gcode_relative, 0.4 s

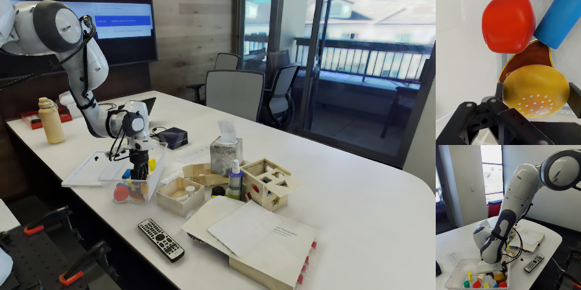R 525 208 32, -20 -15 -97, 77 59 -25, 71. Camera 41 -599 649, 69 58 -43, 64 -77 -1

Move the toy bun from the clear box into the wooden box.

G91 G1 X3.8 Y-5.6 Z85.4 A4.0 B-1.3 C-4.1 S30.5
